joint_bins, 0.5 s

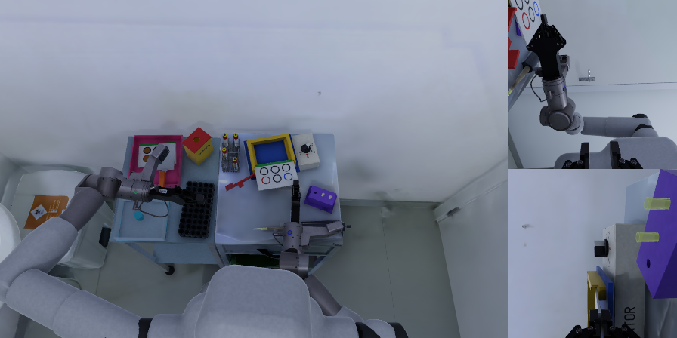R joints -11 19 -39 -109 92 -47 -6, 448 -126 80, 100 -6 -6, -6 -1 -100, 3. L joints -73 68 99 -85 -109 62 -68, 349 153 195, -13 -99 0, 0 0 100, 22. Camera 30 -1 1134, 40 1 -92, 2 -100 0

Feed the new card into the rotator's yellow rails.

134 123 130 134 127 132 126 0 128 128 128 128 128 128 128 81
